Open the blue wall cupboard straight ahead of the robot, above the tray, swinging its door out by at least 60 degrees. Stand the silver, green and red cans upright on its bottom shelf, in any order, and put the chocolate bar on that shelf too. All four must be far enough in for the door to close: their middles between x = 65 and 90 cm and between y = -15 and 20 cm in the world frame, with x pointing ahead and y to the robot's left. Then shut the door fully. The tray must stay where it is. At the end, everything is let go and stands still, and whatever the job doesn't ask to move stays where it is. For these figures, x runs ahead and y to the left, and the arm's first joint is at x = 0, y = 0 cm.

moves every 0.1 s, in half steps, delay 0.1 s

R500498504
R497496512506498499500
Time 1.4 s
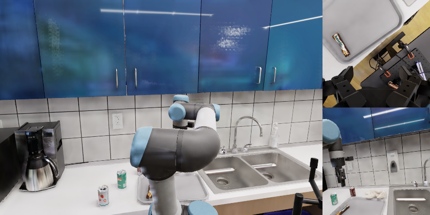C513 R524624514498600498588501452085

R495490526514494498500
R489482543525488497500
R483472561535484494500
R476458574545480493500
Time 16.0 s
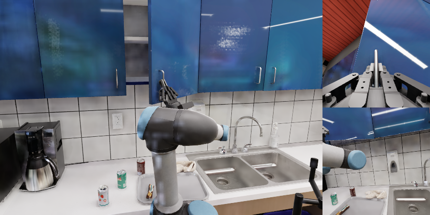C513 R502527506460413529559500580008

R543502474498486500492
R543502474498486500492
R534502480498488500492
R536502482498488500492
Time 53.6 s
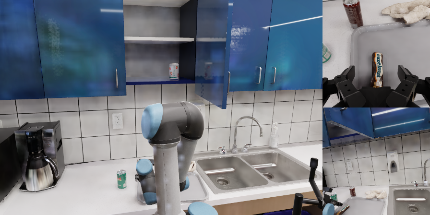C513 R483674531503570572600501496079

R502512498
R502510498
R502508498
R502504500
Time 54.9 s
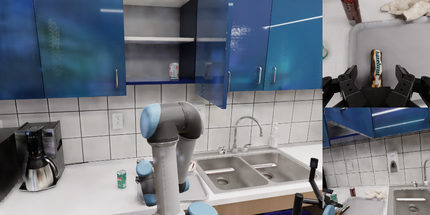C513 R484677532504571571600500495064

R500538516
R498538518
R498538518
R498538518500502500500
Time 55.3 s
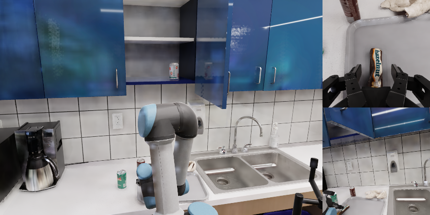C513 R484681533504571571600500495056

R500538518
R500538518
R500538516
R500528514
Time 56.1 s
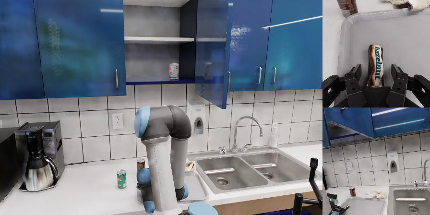C513 R484690537505571570600499494056

R499512508500502502460
R499506508500502502460
R499504508500502502460
R499502506
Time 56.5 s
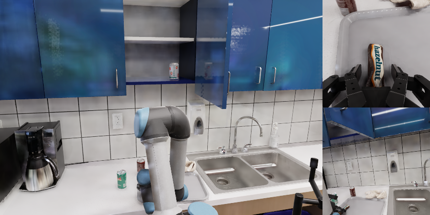C513 R484691537505571570600500493052

R497502506500500500460
R497502506500500500467
R498500504500500500470
R500498504500500500470
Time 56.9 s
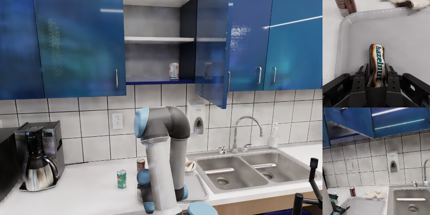C513 R484691538505571570600500493030

R500494502500500500470
R500490500
R500478500
R500466498
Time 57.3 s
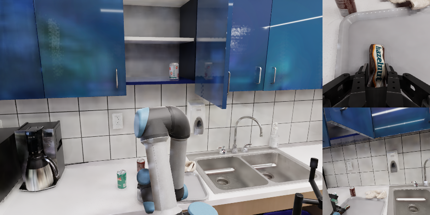C513 R484691538505571570600500493030

R500454498
R498448498
R498454500
R498464500
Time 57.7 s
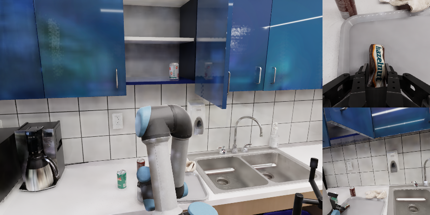C513 R484688538505571570600500493030

R498474500
R498480500
R498484502
R498488502
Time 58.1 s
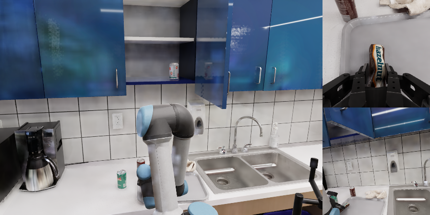C513 R484685538505571570600500493030

R498492500
R500496500
hold
hold
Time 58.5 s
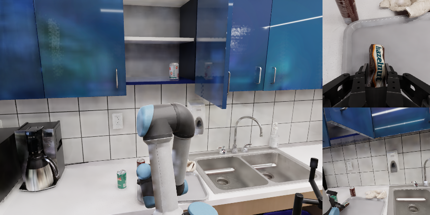C513 R484684538505571570600500493030

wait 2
R500500504
R495496511
R489486525498498500490
R483474542
R475456562500496500490
R470438577
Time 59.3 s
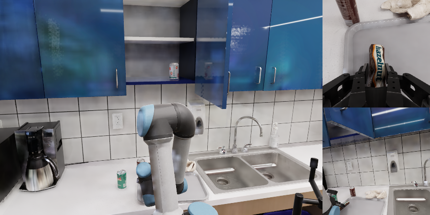C513 R483682540505571570600500493030

R466418593500494500490
R463396603500494500490
R460372610500494500490
R462346613500492500490
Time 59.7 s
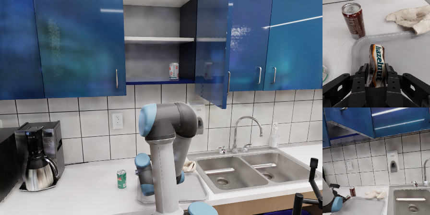C513 R479674550503571570600500495030

R462318611500492500490
R467292603500492500490
R472268592500492500490
R480246576500492500490
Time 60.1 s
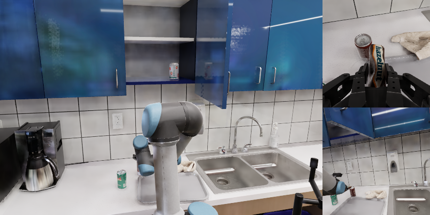C513 R474654564501571570600500499030

R488298551500494500490
R494284536500492500490
R502270516500492500490
R508242499500492500490
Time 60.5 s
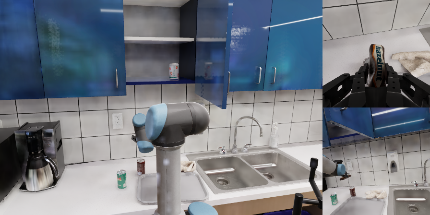C513 R472628571499571570600500502030

R509290493500494500490
R515276473500494500490
R523268452500492500490
R530248429500492500490
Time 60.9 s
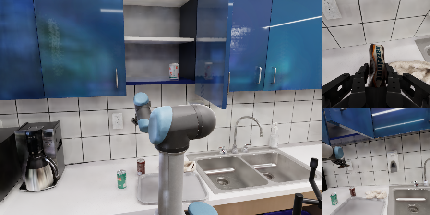C513 R473601571497571570600500505030

R527298437500494502490
R531294419500494502490
R535298403500494502490
R541292384500494500490
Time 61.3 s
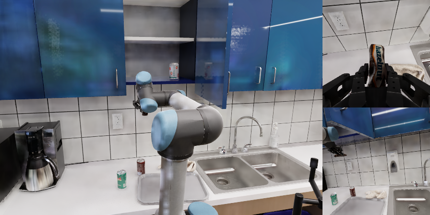C513 R476575563495571570600500508030

R544292368502492500490
R546306358502494500490
R544326358502494500490
R541350364
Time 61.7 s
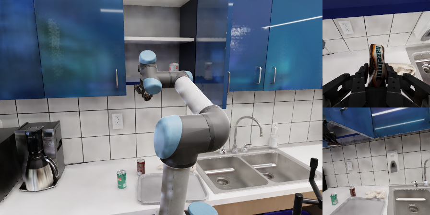C513 R481550549493571570599500510030

R535376379500496500490
R529404399
R522432424
R515456451
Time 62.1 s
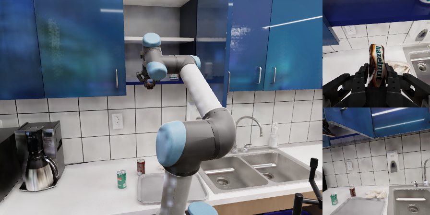C513 R485535535492571570599500512030

R509474471
R506486485
R503492490
R503494494
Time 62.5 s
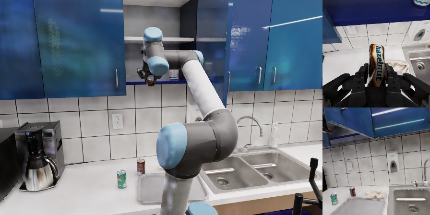C513 R487531530491571570599500512030

R500496496
R500496498
hold
hold
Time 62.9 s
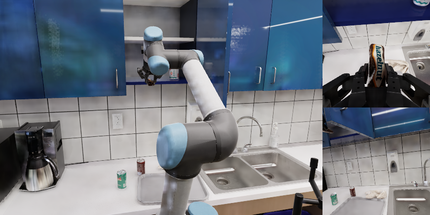C513 R487531530491571570599500512030

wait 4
R496496516
R490484557500498500490
R477468618
R467460694500496500490
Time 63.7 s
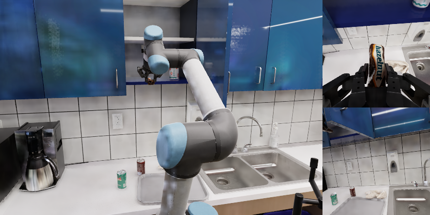C513 R486529531491570570599500513030

R458462759498494500490
R466474724
R466490754
R473512769498496500490
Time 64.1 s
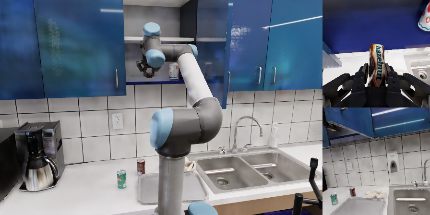C513 R482523555489570571599500514030

R479518717
R484534724498496500490
R488544706
R491544674
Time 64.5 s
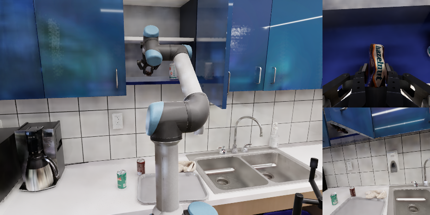C513 R480523582488570570599500516030

R494540628
R497532584
R499526550
R499522530
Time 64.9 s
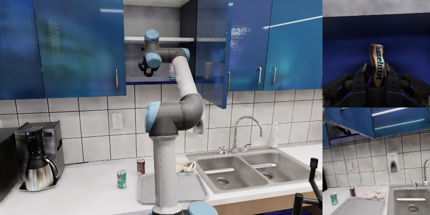C513 R479525598488570570599500517030

R498520520
R498518516
R499516512
R499512508
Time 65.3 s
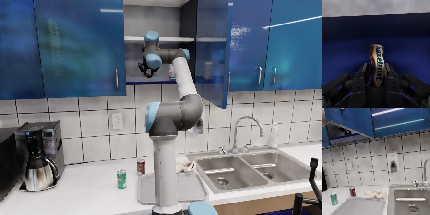C513 R479527600488570570599500517030

R500506504
hold
hold
hold
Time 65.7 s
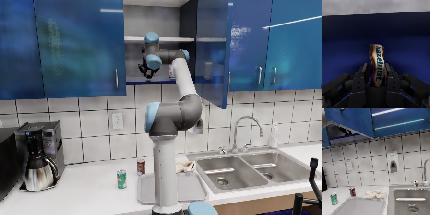C513 R479528601488571570599500517030

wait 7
R500502498
R500506498
R500510498
R500508496
R501506494
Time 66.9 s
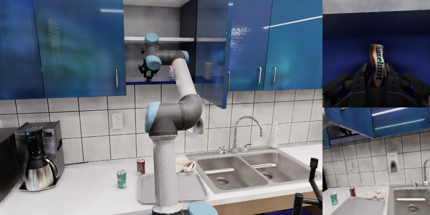C513 R479530602488571569599500517030

R501504494
R501500494
R501500494
R501502494
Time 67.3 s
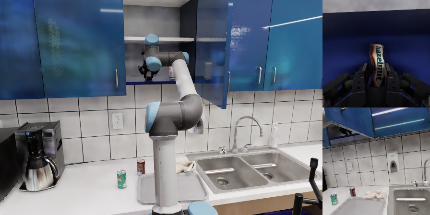C513 R479531602488571569599500517030

R501500494500498500540
R501500494500498500540
R501498492500500500540
R501494492500500500540
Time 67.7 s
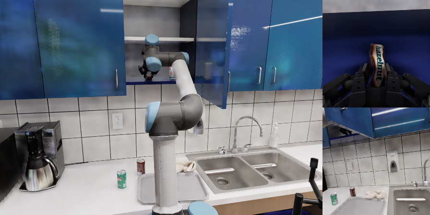C513 R479531601488571570599500517030

R501488490500500500540
R502478486500500500539
R501478488500500500525
R501482490500500500515
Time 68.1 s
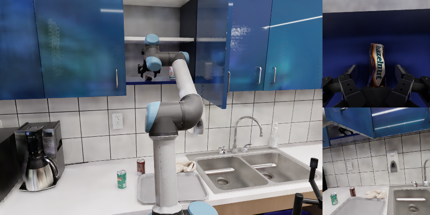C513 R479530601488571570599500517070

R501488494500500498515
R500496498500500498507
hold
R500504504
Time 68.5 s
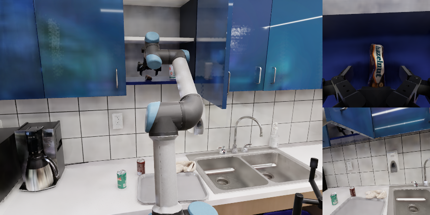C513 R479528599488571570599500517085

R498504504
R498504504
R498504504
R500504502
hold
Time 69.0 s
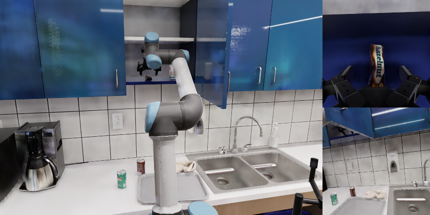C513 R479528600488571570599500517085

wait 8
R501494490
R506488466502498502500
R512482431
R521476384506496503500
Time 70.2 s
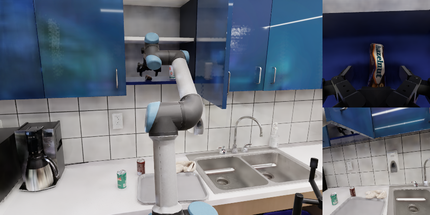C513 R479529599488571569598500517085

R528474338508494503500
R534484300510492503500
R537500271510492501500
R537520255510490501500
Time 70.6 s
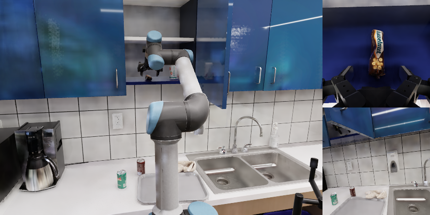C513 R482527583486570570598500520085

R535542250510492501500
R532562260510492501500
R527572284510492501500
R522572317510494501500
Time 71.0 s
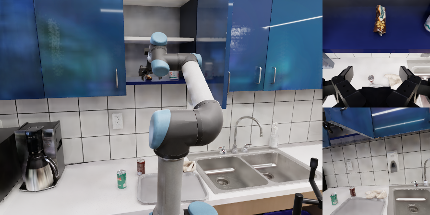C513 R486532555483567572597500523085

R515560363508494501500
R510540409506496501500
R506522444
R503508468
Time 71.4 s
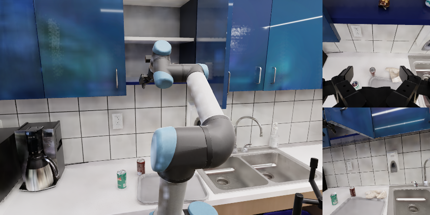C513 R488540538481565573597500525085

R502500482
R501496488
R501494494
R500494500
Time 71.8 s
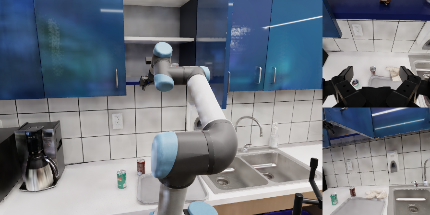C513 R488541534480564574597500526085

R500494504
R500496504
R500498504
R499500506
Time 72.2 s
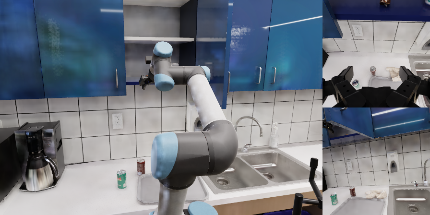C513 R489540534480564574597500526085

R499504506
R499504506
R499506506
R500506504
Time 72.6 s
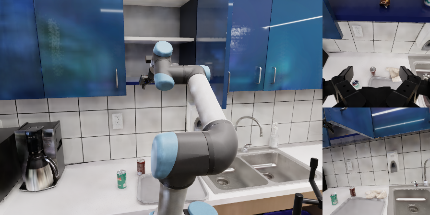C513 R489540534480564574597500526085

R500506504
R500504502
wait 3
R498504504
R492516519
R484532540
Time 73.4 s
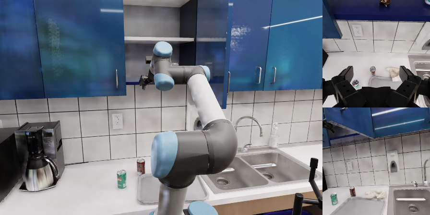C513 R488541535480564574597500526085

R473554565502498500500
R458580590
R446608611502496500500
R430638625502494500500
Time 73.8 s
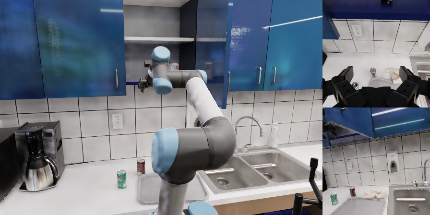C513 R486546542480564574596500526085

R417666632504494500500
R406694629504492500500
R395718619504492500500
R416674585504494500500
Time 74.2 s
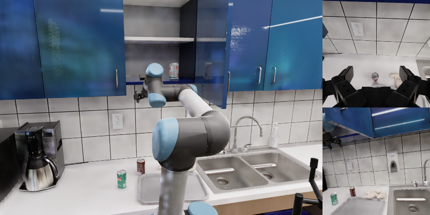C513 R476565557478563574596499529085

R412688571504494502500
R408704554504494502500
R399730541504492502500
R419686525504494500500
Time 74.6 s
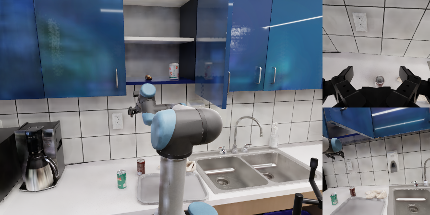C513 R465589567476562575595499531085

R419700507504494500500
R421708489504494500500
R419724469504492502500
R421734449504492502500
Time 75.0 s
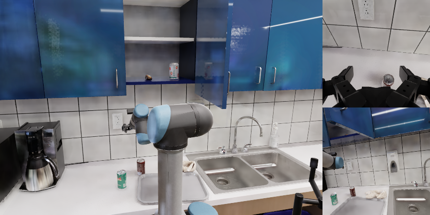C513 R455614570474561575594499534085

R429728430504492502500
R439714415504492502500
R452694406504494502500
R464670404504494502500
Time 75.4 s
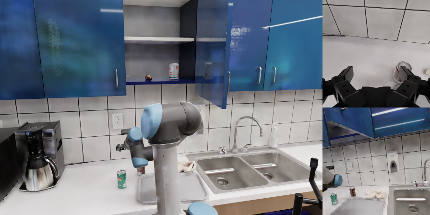C513 R446641563471560575593500537085

R474644407504494502500
R483618414504496502500
R490590428
R494564447
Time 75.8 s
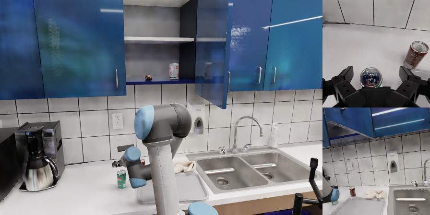C513 R443660552468558575592500539085

R496538465
R498522480
R499510490
R499504494
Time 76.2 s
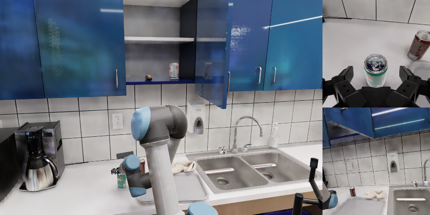C513 R442666547468558575592500539085

hold
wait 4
R497510506
R495520511
R494530515
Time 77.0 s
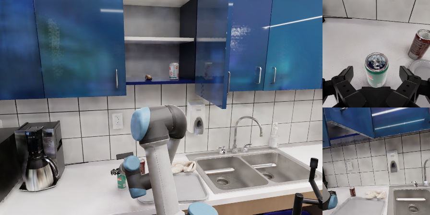C513 R442667546468558575592500540085

R492534519
R491538523
R491538523
R491540525
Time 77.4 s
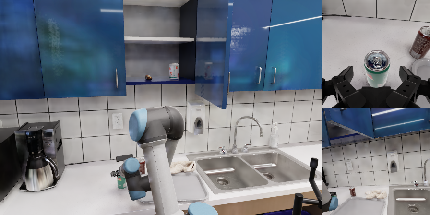C513 R441671548468558575592500539085

R491540525
R491540525
R489540525
R489538525
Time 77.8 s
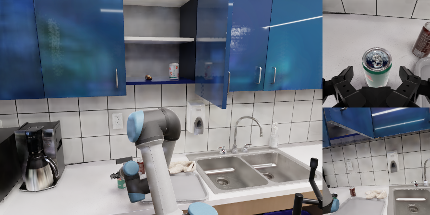C513 R440676550468558575592500539085

R491538523
R494530519
R494526517
R494522515
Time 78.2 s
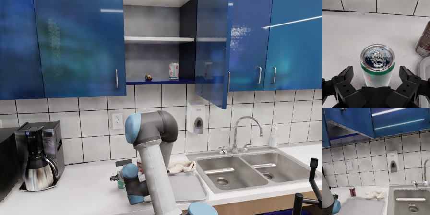C513 R439680553468558575592500539085

R497518514
R497514514
R497510512500498500460
R499506510500498500460
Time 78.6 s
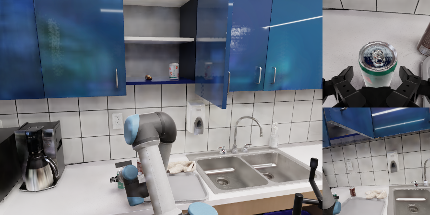C513 R438683554468558575592500539085

R499502510500498500460
R499500510
R499498510502500500460
R499498508502500500460
